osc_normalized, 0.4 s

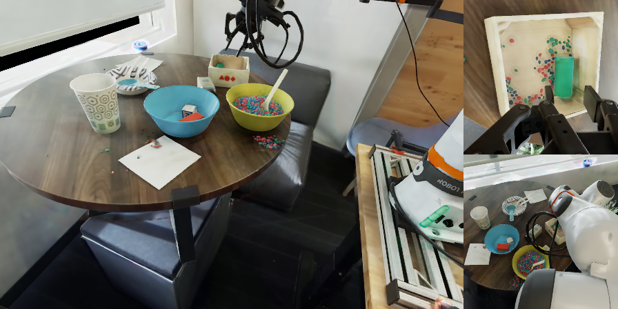R 617 -257 97, 37 14 -92, 89 24 39, 37. Camera 342 534 359, 22 -73 -65, -93 -36 9

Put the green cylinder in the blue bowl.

[0.002, 0.001, -0.001, -0.001, -0.001, 0.006, 0.16]
